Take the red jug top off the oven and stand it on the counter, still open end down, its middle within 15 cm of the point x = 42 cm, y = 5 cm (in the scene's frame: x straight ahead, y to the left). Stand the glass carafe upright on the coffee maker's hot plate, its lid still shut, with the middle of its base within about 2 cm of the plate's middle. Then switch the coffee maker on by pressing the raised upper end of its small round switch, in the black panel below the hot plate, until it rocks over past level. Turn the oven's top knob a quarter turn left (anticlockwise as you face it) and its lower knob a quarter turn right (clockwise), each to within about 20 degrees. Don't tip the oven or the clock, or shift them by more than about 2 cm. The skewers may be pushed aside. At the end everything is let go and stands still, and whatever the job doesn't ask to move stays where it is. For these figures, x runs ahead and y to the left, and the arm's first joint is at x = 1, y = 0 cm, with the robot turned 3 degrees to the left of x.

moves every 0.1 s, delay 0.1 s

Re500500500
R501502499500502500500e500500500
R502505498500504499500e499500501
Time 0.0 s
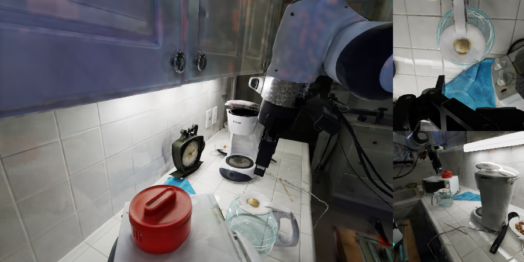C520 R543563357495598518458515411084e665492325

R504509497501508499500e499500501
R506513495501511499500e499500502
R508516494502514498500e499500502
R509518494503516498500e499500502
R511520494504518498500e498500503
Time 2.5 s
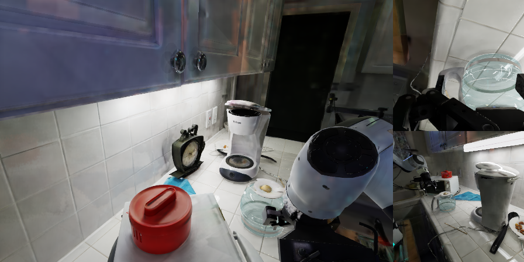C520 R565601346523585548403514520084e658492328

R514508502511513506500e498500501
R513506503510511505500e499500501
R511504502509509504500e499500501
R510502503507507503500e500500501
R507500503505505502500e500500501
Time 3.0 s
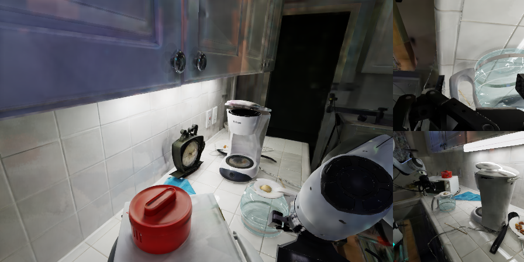C520 R569605345524581554407503537084e656492328

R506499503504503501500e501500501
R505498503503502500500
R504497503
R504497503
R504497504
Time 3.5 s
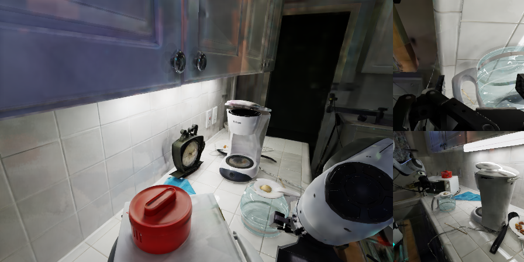C520 R570605345524580555408500540084e656492329

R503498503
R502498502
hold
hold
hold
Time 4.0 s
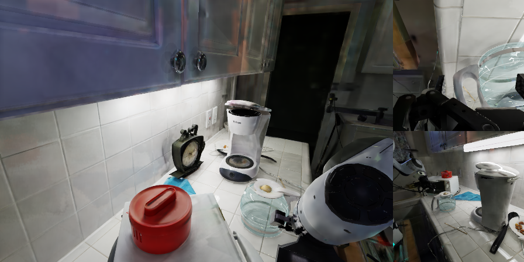C520 R571605346525579556409500540084e656492329

hold
R504500504500500500478
R509500509500499500478
R520500521500498500460
R530499532500497501468
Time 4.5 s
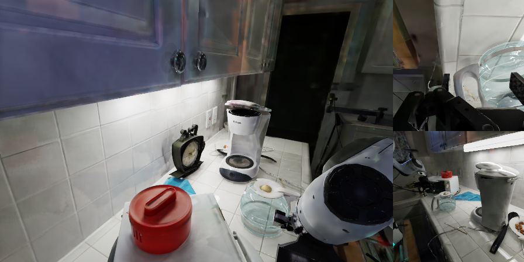C520 R572605347526578557409500541068e657492329

R538498539499496501473
R541498542498495502482
R535498535497495503492
R527499527497495503500
R516499515497495503500
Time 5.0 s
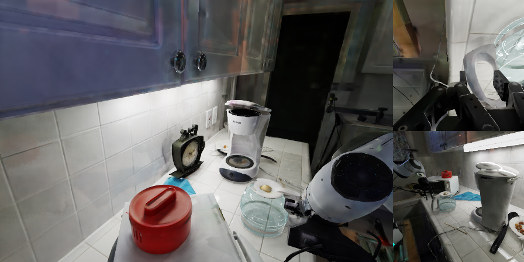C520 R584605361527577558409501540036e669492330

R507500508497495502500
R502501504498496502500
R499501503498497502500
R498501503498497501500
R498501503498497501500
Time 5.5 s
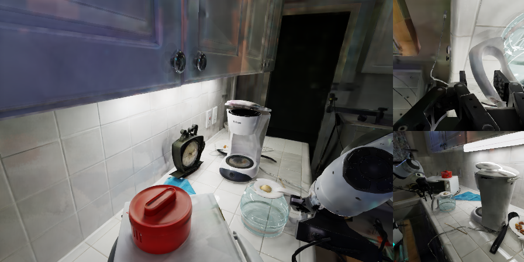C520 R587605363524578558408500539036e675494330

R499500503498498501500
R500500502
hold
hold
hold
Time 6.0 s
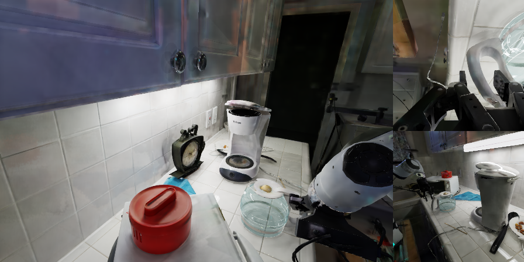C520 R587605364522579557407500537036e677494330

hold
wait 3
R501504502
R502508504
R505516511
R507524516
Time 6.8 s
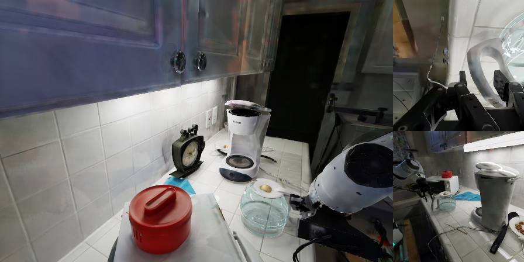C520 R587606364522579557407500536036e677494329

R508529521
R509532523
R507530521
R506527518
R503521513
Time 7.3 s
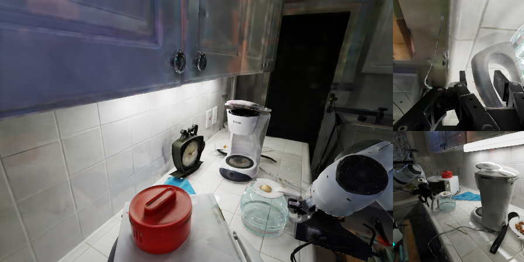C520 R591615371522579557406501535036e675493329

R502516510
R500511507
R499507505
R498505504
R498504503
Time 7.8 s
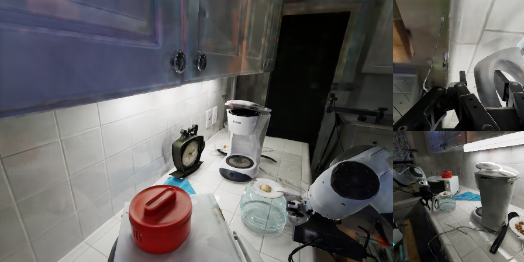C520 R592619373522579557406501535036e672493329

R498504503
R499503502
R499502501501501500464
R498501500501500500464
R498499499500500500466
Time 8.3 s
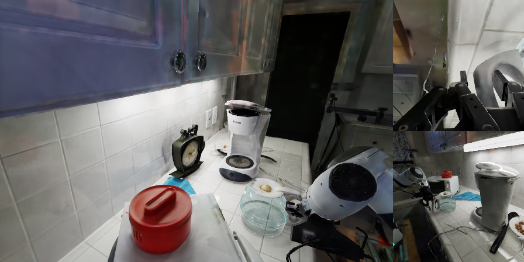C520 R592620374523579557407500537034e670493330

R498499498500500500476
R498499498500500500479
R498499498500499500479
R499498498500499500479
R499498499
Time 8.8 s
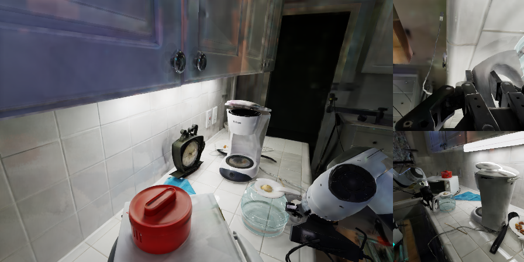C520 R591620374522579557407500537021e670493330

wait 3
R500494500
R500489500
R500476501
R501463501
R502453501
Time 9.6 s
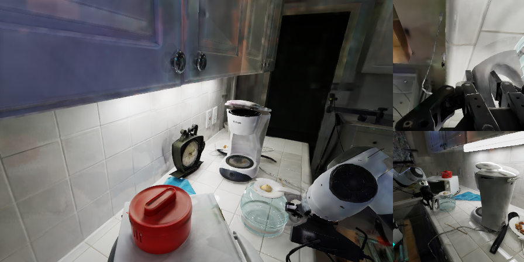C520 R591618374522579558407500536021e671493330

R502447500
R504454499
R505463499
R506476499
R506485499
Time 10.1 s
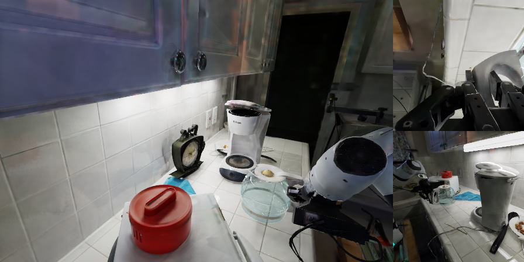C520 R590605374522578558407499536021e680495329

R505490499
R505492499
R503493499
R502494500
R501496500
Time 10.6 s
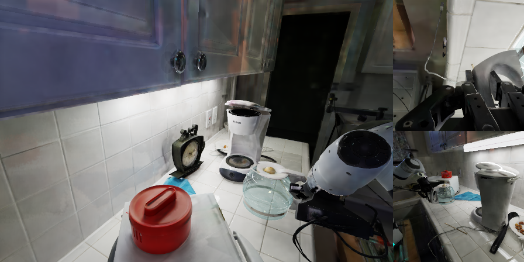C520 R591603374522579557407500536021e683496329

hold
hold
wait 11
R496501506500501500490
R492500513500502500490
R484500530500505500490
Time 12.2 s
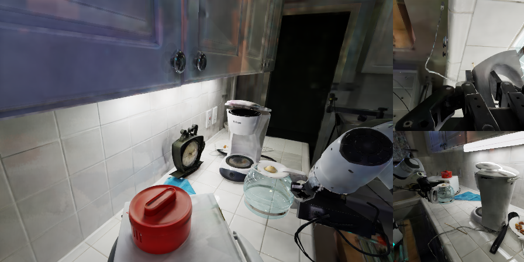C520 R592602374522579557407500536021e684496329

R475499547500507500490
R466499565500509501490
R460500576500510500490
R457502582500511499490
R455503584501510499490
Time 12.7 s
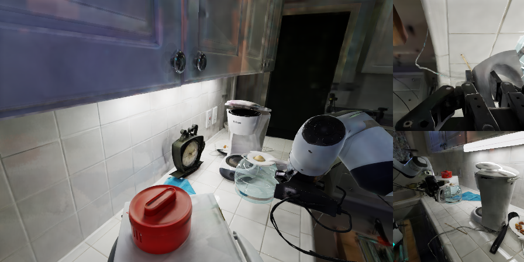C520 R585601389527580554411499545021e671493331

R457504583501510499490
R459505581501509498490
R471506576501507498490
R481507572501505499490
R496508564
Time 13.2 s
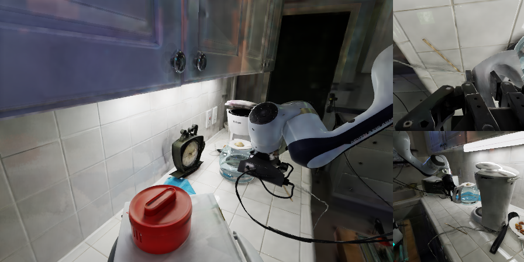C520 R574601413534580550417500556021e650492339

R508507558
R515506551
R517505546
R516505541
R515505538502498500490
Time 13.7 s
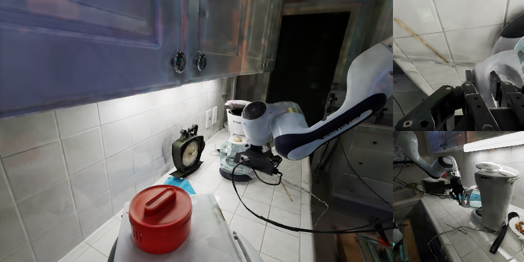C520 R577605432536580548419501559021e642494345

R513505535502498500490
R512505534502498500490
R511504532
R511503531
R509501529
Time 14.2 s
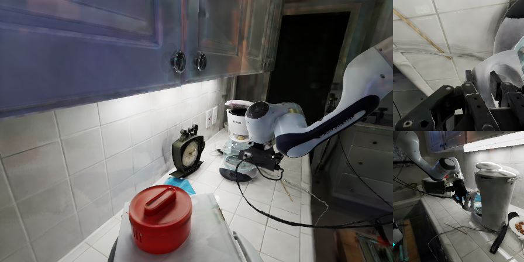C520 R582606441536579549419501559021e642495347

R508501527
R506500523
R505501520
R503501516
R501500514
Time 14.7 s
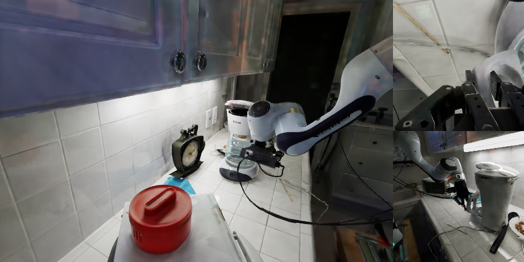C520 R585606446536579549419501559021e642495349

R500500513
R500500512
R500500512
R500500512
R501500510
R501501507
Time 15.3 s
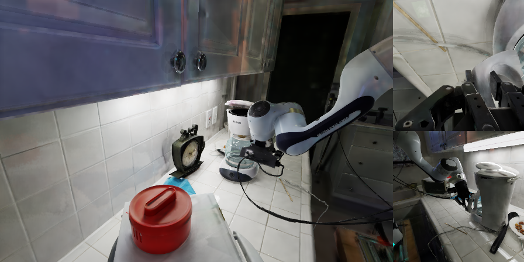C520 R585606448536579550419500558021e641495349

R500501503
hold
hold
hold
hold
R500499499500500500514
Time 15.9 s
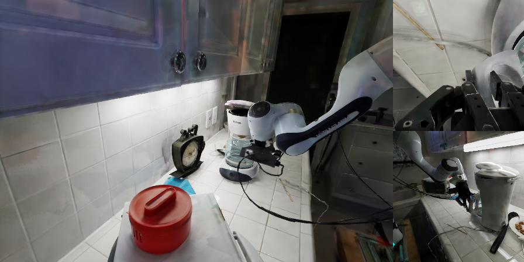C520 R585607450535579550418500558021e641496350

R500499499500500500508
R500499499500500500508
R501501498
R503503496
R503504495
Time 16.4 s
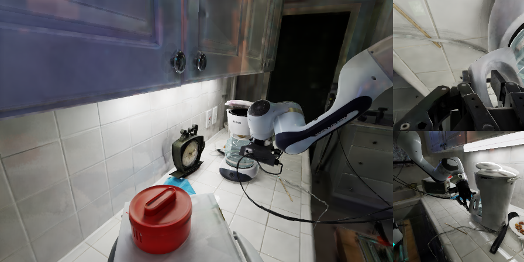C520 R584606451535579551418499557029e641496350

R503504495
R503504495
R503503496
R502502497
R501501498
R499497497500500500507
R498495496500500500507
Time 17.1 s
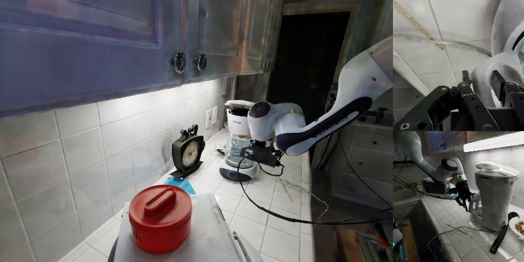C520 R585607450535579551418500557030e641495349

R494487491500500500506
R492479487
R489471477
R487466470
R481466458499498500500
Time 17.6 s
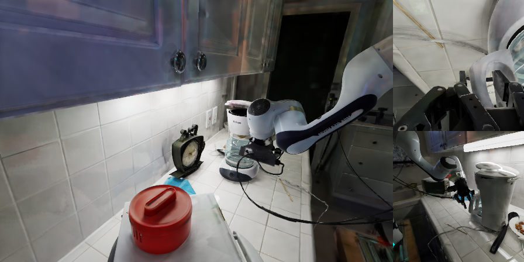C520 R582602446535578552417500556036e643495347

R477468450499495501500
R468471440499488501500
R463473432499484500500
R459474427500480500510
R457474425500478500510
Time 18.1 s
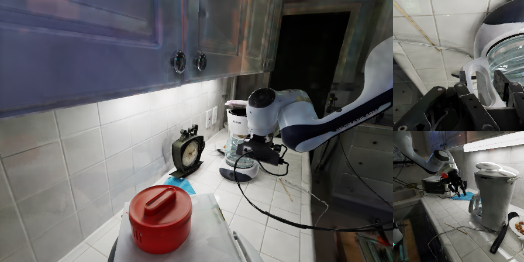C520 R571592430529577556412498547036e649493341

R456474425500476500522
R456474426500476500514
R456474428500476499526
R455475428500476499517
R454475429500476499524
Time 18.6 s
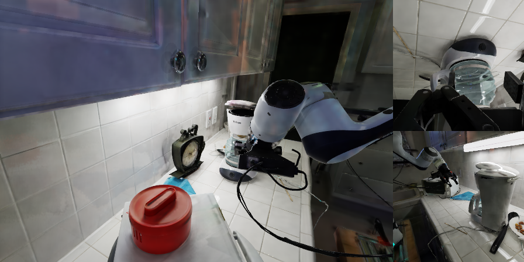C520 R552582401509576565402497517060e657492334

R451475429500476499518
R448474430500475499510
R444474430500473500500
R441475430500471500500
R438477431500469500500
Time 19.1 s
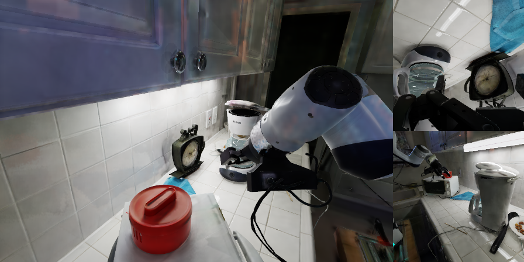C520 R535573374487573567401497484084e659492331

R436478432501468499500
R434479432501467499500
R432480432502467499500
R430480432503466500500
R432481436503468500500
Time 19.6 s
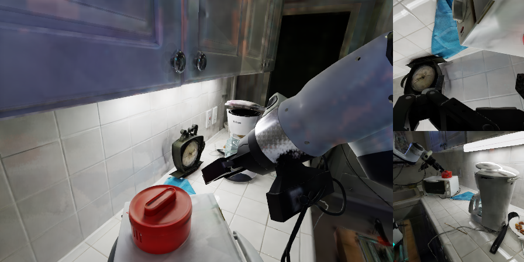C520 R513562343458572555419498441084e656492330

R435483440503470500500
R447487454502477499500
R457491466502482499500
R469496480501489499500
R478499489500494500500
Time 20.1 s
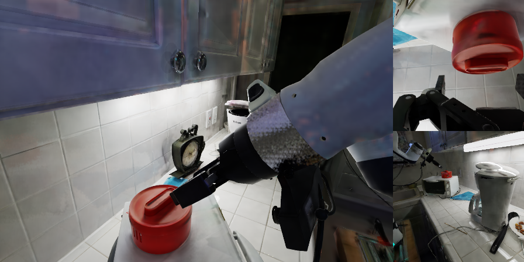C520 R498556325443570542441500420084e649492330

R485501494
R488501496
R489501497
R489501498
R490501498
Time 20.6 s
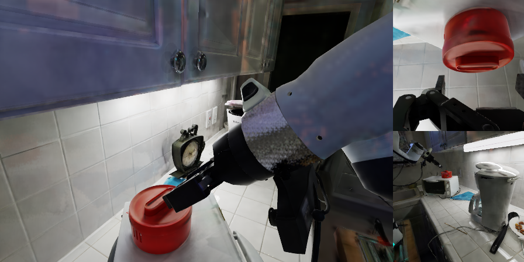C520 R495556322441570540444501417084e646493330

R492501499
R495501500
hold
hold
R502499501
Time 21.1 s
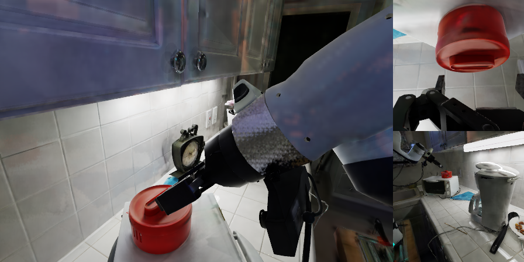C520 R492556322441570539445500416084e644493330

R502499501
R503499500
R503500500
R503500500
R503500500
R503500500
R503500500
R499503503
R496507506
R489516511
R481525515
R476530516
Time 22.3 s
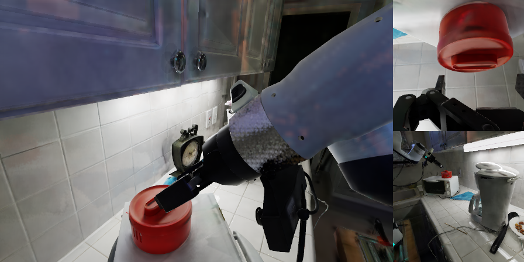C520 R492557323441571539445500417084e643493330

R473532517
R476524513
R479516509
R484507505
R488502503
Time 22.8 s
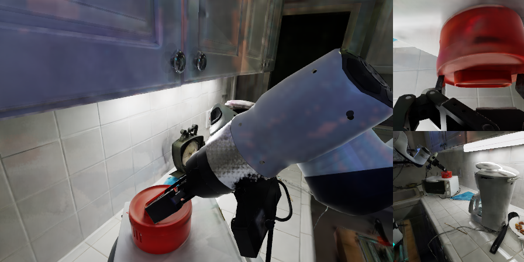C520 R487567328442572538446501416084e637495331

R490500502
R491500502
R492501502499502502460
R493502502499502501460
R495502501500501501460
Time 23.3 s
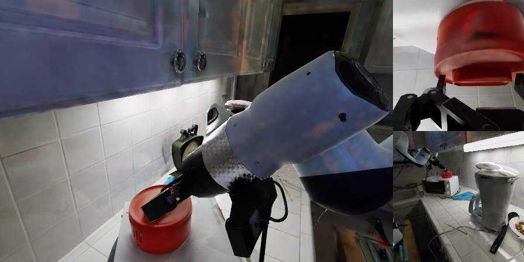C520 R485567328441571539445500416078e635495331

R497502500500500500460
R499502499500500500460
R500502499500500499460
R501502499
R501502499
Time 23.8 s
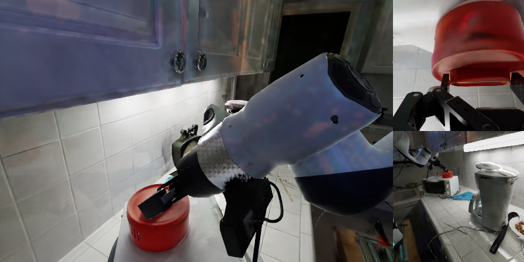C520 R483567329441570539445500417074e634496331

R502502499
R502502499
R504499498
R506497497
R509491495
R513485493
R515483494
R516480496
R514482499
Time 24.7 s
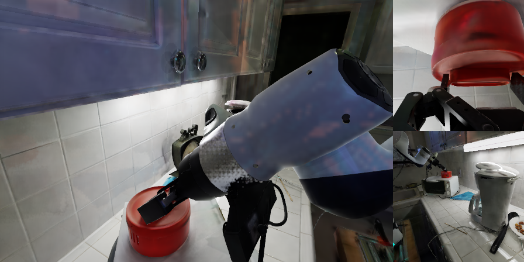C520 R484566326441571538445499416074e634496330

R513485502
R512489503
R511491503
R511491503
R511491503
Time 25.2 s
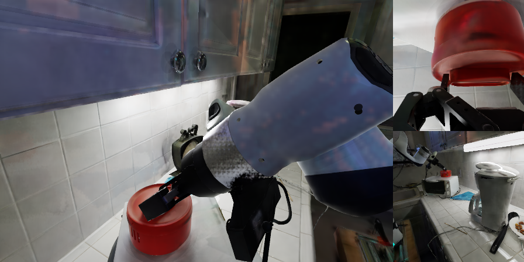C520 R485564325441571539445499417074e636495330

R510492502
R509494501
R506498500
R504501500
R501502501
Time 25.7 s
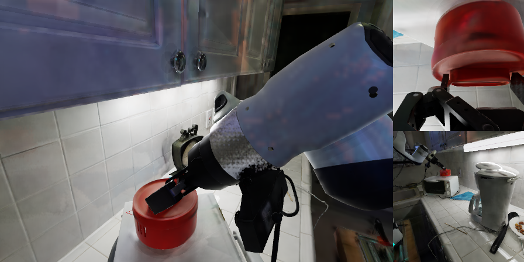C520 R487561326441571539445500417074e638494330

R499502501
R498501500
R497500499
R497500499
R497500499
R497500499
R497500499
R497500499
R502499506499501501490
R507499513499502501490
R520498530499505501490
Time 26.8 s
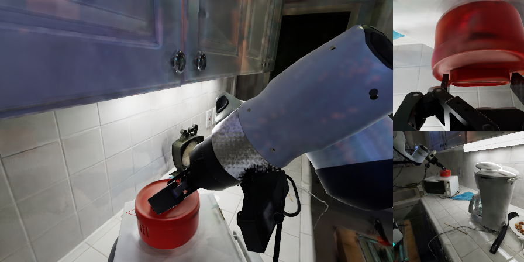C520 R488562327442571540444501417074e639494330

R533497544499507501490
R547496559500510501490
R557494568500511501490
R563494572499512501490
R566494573499512502490
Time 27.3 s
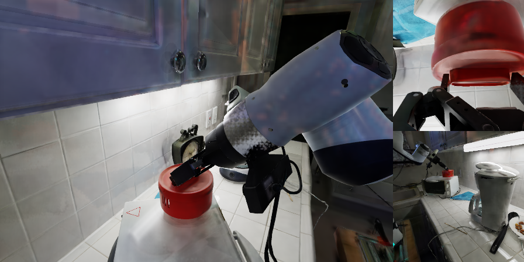C520 R498561346447571546436501424074e648493332

R565497571499511502490
R564499569500511501490
R558512561500510501490
R551524553500510501490
R540546541501509501490
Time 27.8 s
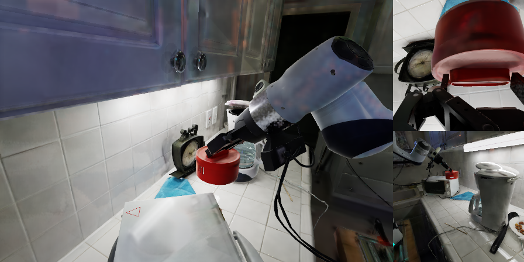C520 R516560371455572553424500435074e662492334

R531563532502510502490
R524577525501510502490
R519585522501510502490
R515587521500510502490
R512586521500509502490
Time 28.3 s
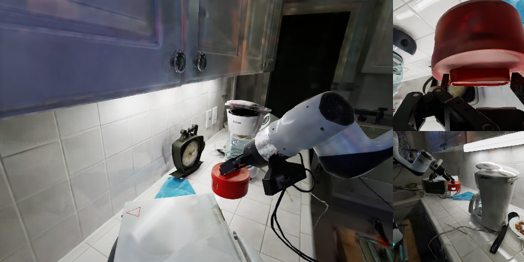C520 R530585386463571559416502446074e660492334

R507576517500508502490
R504568513500506502490
R499551507500504503490
R496538504499502503490
R492524502499500503490
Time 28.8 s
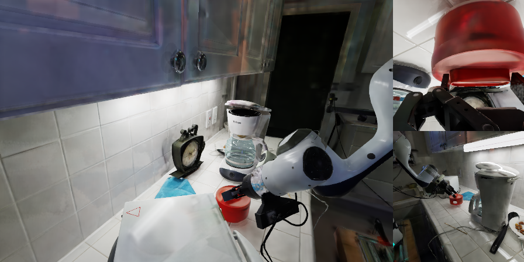C520 R535610391469571563412503453074e646493338

R491514502500500503490
R491507502500499503490
R493505501
R495505501
R495505501
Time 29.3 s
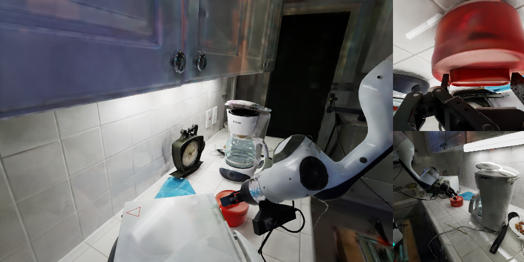C520 R535616392469571563411502454074e641494340

R496505501
R496504501
R497504500
R499504499
R500504499
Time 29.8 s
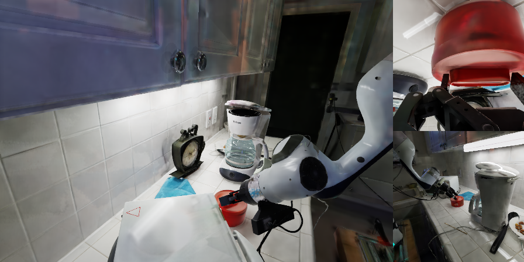C520 R534616392467570563412500453074e640494340

R501504498
R501504498
R501504498
R501504498
R501504498
R501504498
R501504498
R501504498499501500514
R501504498499501500510
R501498498499501500510
